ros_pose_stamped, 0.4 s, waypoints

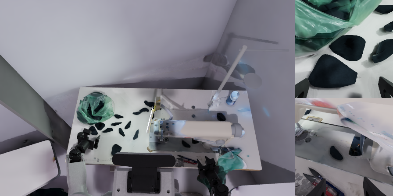R 279 -308 128, 84 27 -47, 30 -95 -1, 47. L 437 350 32, 78 -23 -58, -31 -95 -4, 89. Camera 26 -19 1409, 44 2 -90, 3 -100 -1
right_pose: {position: {x: 0.2793, y: -0.3080, z: 0.1276}, orientation: {x: -0.847, y: -0.126, z: -0.510, w: 0.083}}
right_gripper: {position: 0.0467}
left_pose: {position: {x: 0.4368, y: 0.3501, z: 0.0320}, orientation: {x: 0.876, y: -0.150, z: 0.455, w: 0.055}}
left_gripper: {position: 0.0887}

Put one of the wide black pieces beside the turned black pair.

right_pose: {position: {x: 0.2768, y: -0.3101, z: 0.1272}, orientation: {x: -0.848, y: -0.114, z: -0.511, w: 0.077}}
right_gripper: {position: 0.0470}
left_pose: {position: {x: 0.4444, y: 0.3602, z: 0.0330}, orientation: {x: 0.874, y: -0.135, z: 0.464, w: 0.053}}
left_gripper: {position: 0.0898}
